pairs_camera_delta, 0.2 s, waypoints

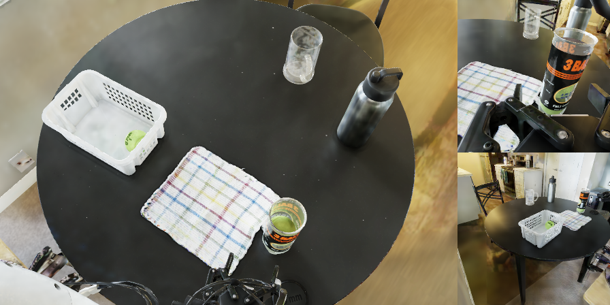R 50 216 760, 31 -66 68, 95 20 -23, 87. Camera 950, 0 -45 -89

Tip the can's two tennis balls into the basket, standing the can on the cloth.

position x=+27 y=+28 z=+31 rotation rx=+4.2 ry=-2.5 rz=+5.8 grip=+1
